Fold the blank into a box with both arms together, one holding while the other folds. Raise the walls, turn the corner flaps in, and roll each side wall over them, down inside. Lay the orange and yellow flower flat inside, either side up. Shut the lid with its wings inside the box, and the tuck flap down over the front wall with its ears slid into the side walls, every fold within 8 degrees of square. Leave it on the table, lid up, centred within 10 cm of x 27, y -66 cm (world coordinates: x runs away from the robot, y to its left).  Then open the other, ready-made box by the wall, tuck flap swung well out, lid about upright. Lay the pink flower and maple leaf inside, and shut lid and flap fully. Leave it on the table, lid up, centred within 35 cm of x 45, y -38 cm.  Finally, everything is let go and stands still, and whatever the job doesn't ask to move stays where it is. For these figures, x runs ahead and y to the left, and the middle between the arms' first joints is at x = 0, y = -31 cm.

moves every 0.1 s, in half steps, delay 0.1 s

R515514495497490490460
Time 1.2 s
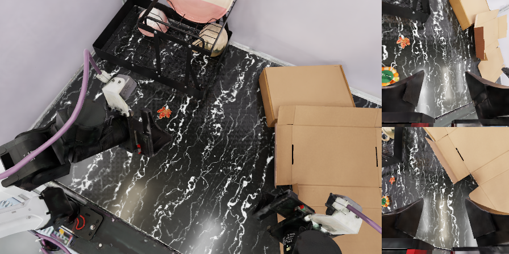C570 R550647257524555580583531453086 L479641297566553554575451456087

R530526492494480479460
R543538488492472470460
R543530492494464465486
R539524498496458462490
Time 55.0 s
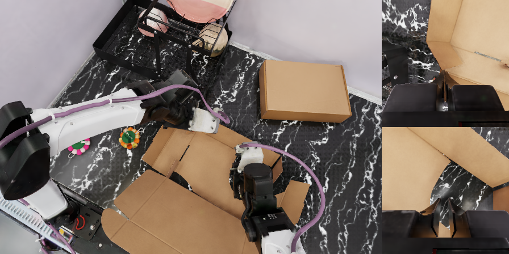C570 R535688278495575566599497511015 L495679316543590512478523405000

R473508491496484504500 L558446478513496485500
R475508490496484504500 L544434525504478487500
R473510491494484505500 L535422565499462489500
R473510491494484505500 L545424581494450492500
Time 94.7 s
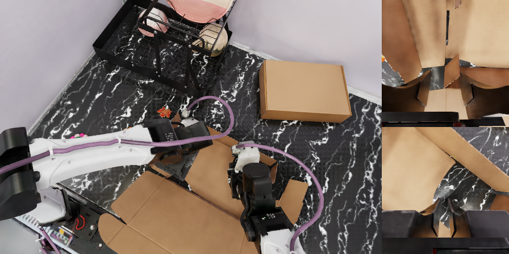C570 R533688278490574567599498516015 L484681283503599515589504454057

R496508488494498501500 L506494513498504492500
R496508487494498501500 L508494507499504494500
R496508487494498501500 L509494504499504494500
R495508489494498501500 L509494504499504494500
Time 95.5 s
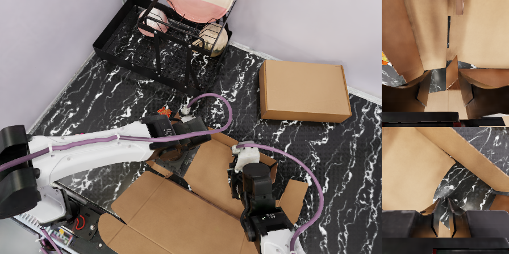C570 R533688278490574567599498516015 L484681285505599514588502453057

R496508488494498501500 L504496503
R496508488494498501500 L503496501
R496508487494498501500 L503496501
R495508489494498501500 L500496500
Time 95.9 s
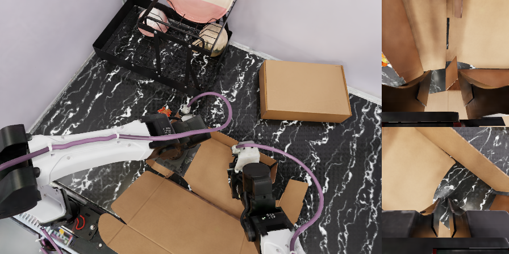C570 R533688278490574567599498516015 L485681285506599514588501452057

R495508489494498501500 L500496500
R495508489494498501500 L500496500
R496508488494498501500 L500496500
R496508487494498501500 L500496500
R494508487494498501500
R495508489494498501500
R496508488494498501500
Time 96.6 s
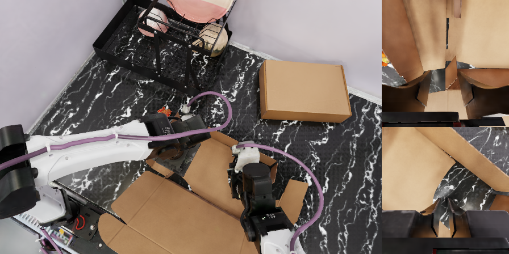C570 R533688278490574567599498516015 L485680285507599514588501452057

R496508488494498501500
R495508489494498501500
R494508487494498501500 L500504500500498500460
R496508488494498501500 L500508500502498499460
R496508488494498501500 L500510500501498497460
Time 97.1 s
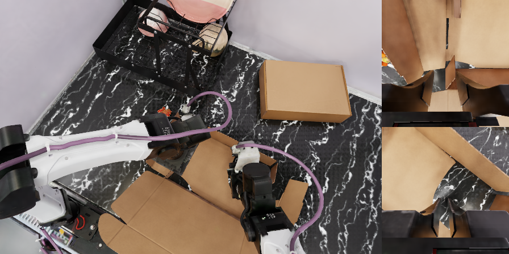C570 R533688278490574567599498516015 L485680285507599514588501452032

R496508488494498501500 L500514500501496497481
R495508489494498501500 L500516500502496499487
R496508488494498501500 L498518501502496499500
R496508488494498501500 L498522501
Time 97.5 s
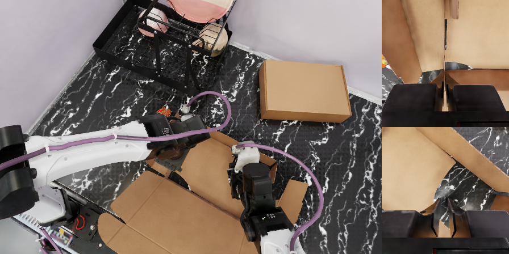C570 R533688278490574567599499516015 L486681285509599515588499453001

R496508488494498501500 L498524501504494498500
R496508488494498501500 L499526503497494504500
R496508488494498501500 L500528504492494506500
R496508488494498501500 L500530504486496512500
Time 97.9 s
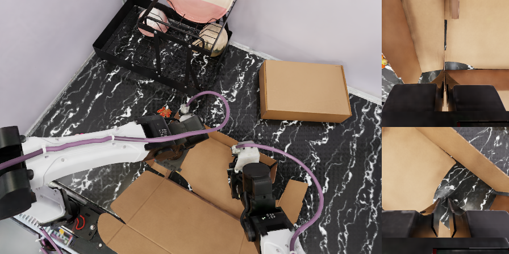C570 R533688278490574567599499516015 L486681285510598515588498453001

R496508488494498501500 L503532505480496514500
R496508488494498501500 L503534505479498515500
R496508488494498501500 L502534504479498515500
R496508488494498501500 L504532503479500515500
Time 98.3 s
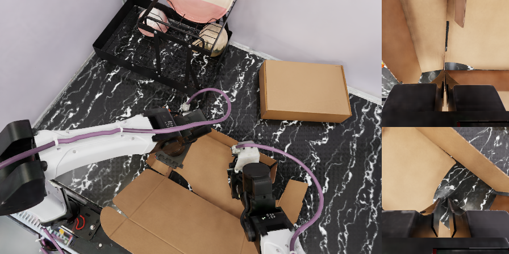C570 R533688278490574567599499516015 L486681286506599508590498456001

R496508488494498501500 L504532503479502515500
R496508488494498501500 L503530501484502513500
R496508488494498501500 L502528499488504508500
R496508488494498501500 L501526497494504505500
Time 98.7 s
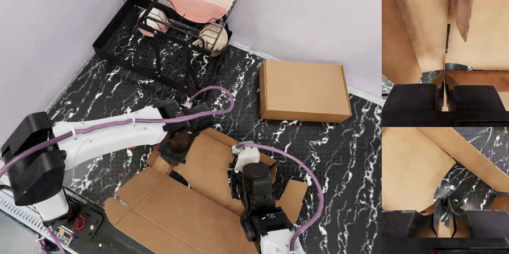C570 R533688278490574567599499516015 L486682287501600500590499457001

R496508488494498501500 L501526497494504505500
R496508488494498501500 L501526497494502505500
R496508488494498501500 L501526497495502507500
R496508488494498501500 L499526498496502506500
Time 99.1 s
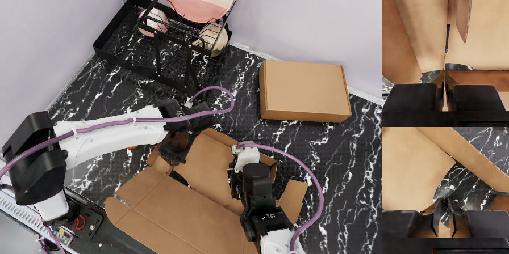C570 R533688278490574567599499516015 L486682287501600500590499456001

R496508488494498501500 L499524498496502504500
R496508488494498501500 L501524497496502504500
R496508488494498501500 L500524496496502504500
R496508488494498501500 L500512500496502504540
R496508488494498501500 L498500501496502504540
R496508488494498501500 L498460501497500504532
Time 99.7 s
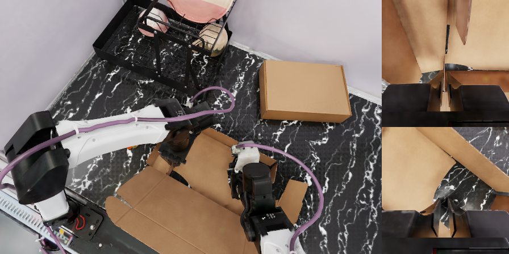C570 R533688278490574567599499516015 L486683287500600499590499456022

R496508488494498501500 L501416502
R496508488494498501500 L518416527508502498500
R496508488494498501500 L526434547515504495500
R496508488494498501500 L532458564521506494500
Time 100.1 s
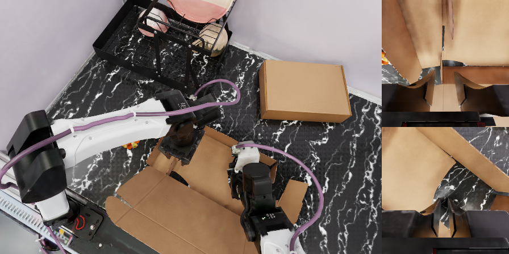C570 R533688278490574567599499516015 L491674290505600502589497455040

R496508488494498501500 L520480557520506499500
R496508488494498501500 L523498564517506503500
R496508488494498501500 L527510567513504504500
R496508488494498501500 L533512575513504503500
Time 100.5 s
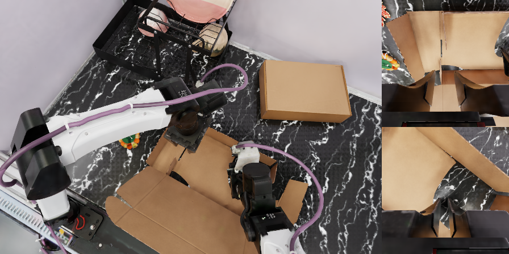C570 R533688278490574567599499516015 L495670297508599509589497454040

R496508488494498501500 L524512562511502504500
R496508488494498501500 L508522538508504503500
R496508488494498501500 L500532518504504504500
R496508488494498501500 L498538510
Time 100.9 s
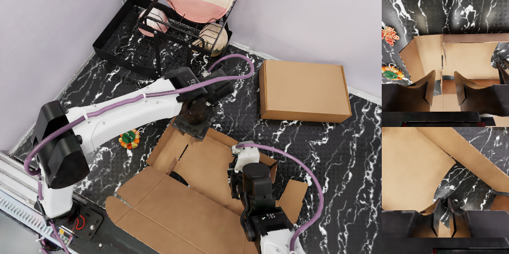C570 R533688278490574567599499516015 L499672305509599513588498453040

R496508488494498501500 L495538507
R496508488494498501500 L494542505501500506500
R496508488494498501500 L494540505
R496508488494498501500 L494542505
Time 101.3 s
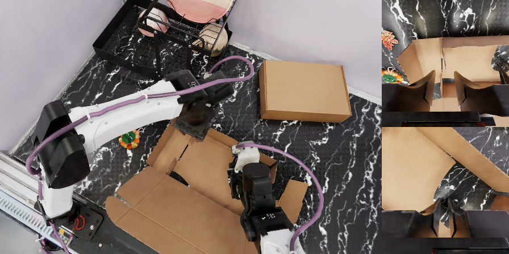C570 R533688278490574567599499516015 L500675305510599513588498452040

R496508488494498501500 L491544504501500506500
R496508488494498501500 L494542505501500506500
R496508488494498501500 L491542504503500505500
R496508488494498501500 L494536505
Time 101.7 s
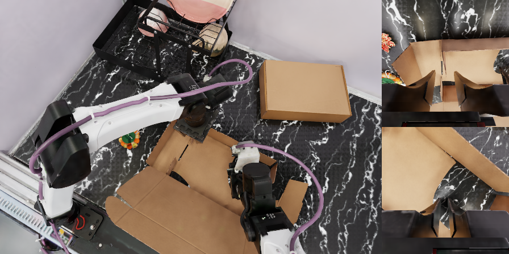C570 R533688278490574567599499516015 L500678305509599513588498452040

R496508488494498501500 L491530504501500506500
R496508488494498501500 L494522505
R496508488494498501500 L494520505
R496508488494498501500 L494520505
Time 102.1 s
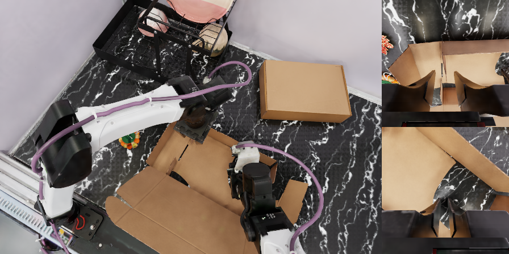C570 R533688278490574567599499516015 L500680305509599513588498452040

R496508488494498501500 L494518505
R496508488494498501500 L493516504
R496508488494498501500 L493510504
R496508488494498501500 L495504503
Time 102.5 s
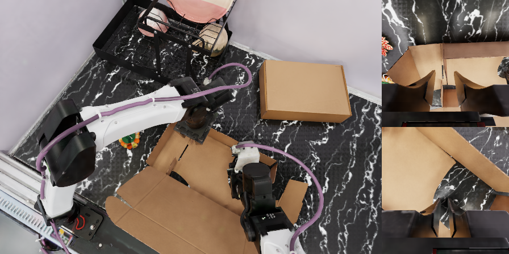C570 R533688278490574567599499516015 L499682306508599513588500452040

R496508488494498501500 L496502500
R496508488494498501500 L496502497
R496508488494498501500
R496508488494498501500
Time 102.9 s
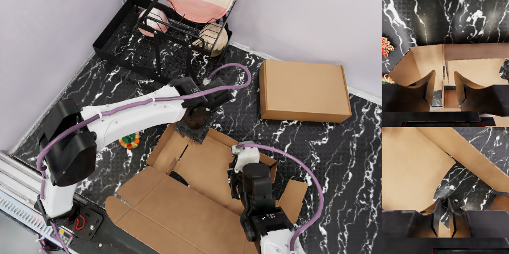C570 R533688278490574567599499516015 L499682306507599514588501452040

R496508488494498501500
R496508488494498501500
R496508488494498501500 L502498499502500499460
R496508488494498501500 L500498500502500499460
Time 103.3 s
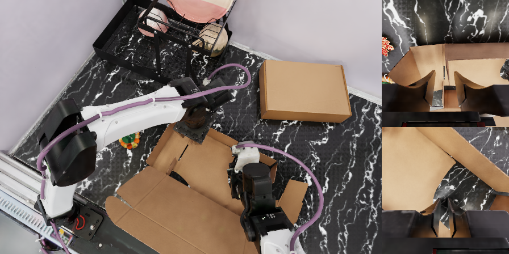C570 R533688278490574567599499516015 L499682306507599514588501452033

R496508488494498501500 L500498500500500500474
R496508488494498501500
R496508488494498501500
R496508488494498501500
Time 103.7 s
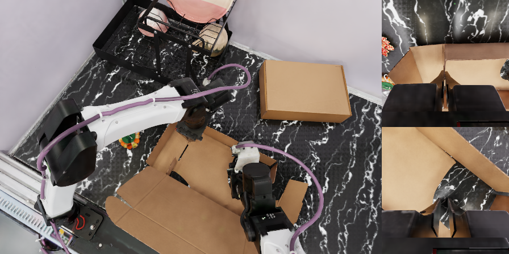C570 R533688278490574567599499516015 L499683306507599514588501452001

R496508488494498501500
R496508488494498501500 L498496501
R496508488494498501500 L498498501505500497500
R496508488494498501500 L497500499509500496500
R496508488494498501500 L496502497513500494500
R496508488494498501500 L497502499514500493500
R496508488494498501500 L496502500511498495500
R496508488494498501500 L496500502507498496500
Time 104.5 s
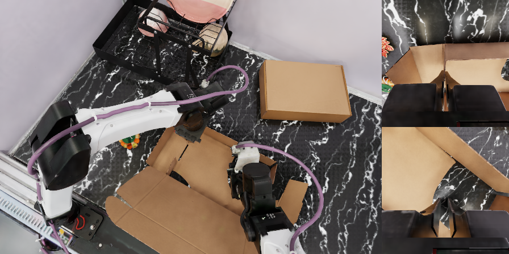C570 R533688278490574567599499516015 L498683306510598519588500452001

R496508488494498501500
R496508488494498501500
R496508488494498501500
R496508488494498501500
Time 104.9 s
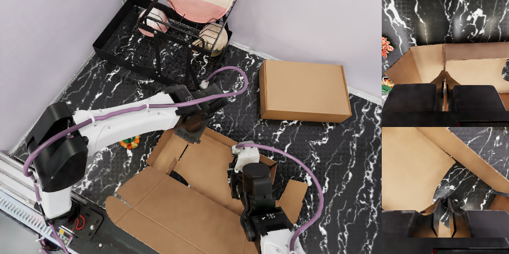C570 R533688278490574567599499516015 L498683306511598519587500452001

R496508488494498501500
R496508488494498501500
R496508488494498501500
R496508488494498501500
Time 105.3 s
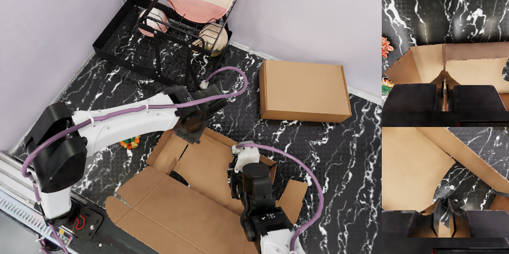C570 R533688278490574567599499516015 L498684306511597520587500452001

R496508488494498501500
R496508488494498501500
R496508488494498501500 L500498500500498500540
R496508488494498501500 L500496500500500500540
R496508488494498501500 L502496499500500500540
R496508488494498501500 L503496496499500498540
R496508488494498501500 L503496496499500498540
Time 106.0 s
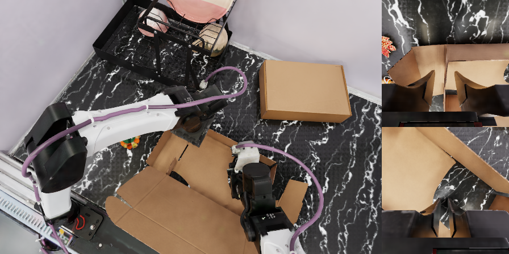C570 R533688278490574567599499516015 L498684306510597522588502452055

R496508488494498501500 L503496496499500498529
R496508488494498501500 L504496498499500498507
R496508488494498501500 L504496498
R496508488494498501500 L504496498
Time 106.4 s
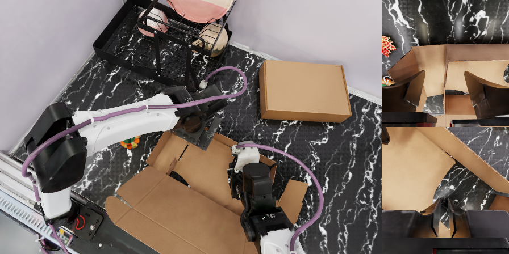C570 R533688278490574567599499516015 L498684306510597522588502453083

R496508488494498501500 L504496498
R496508488494498501500 L504496498
R496508488494498501500 L500470496
R496508488494498501500 L498444492
R496508488494498501500 L499420489
R496508488494498501500 L504402491
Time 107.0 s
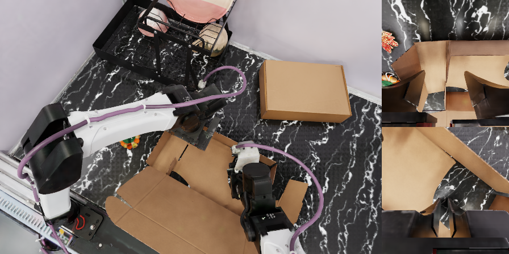C570 R532688278490574567599499516015 L496681305509597521588502453083

R496508488494498501500 L477416489496502497500
R496508488494498501500 L445436485492502502500
R496508488494498501500 L419458480487502506500
R496508488494498501500 L406486495485504510500
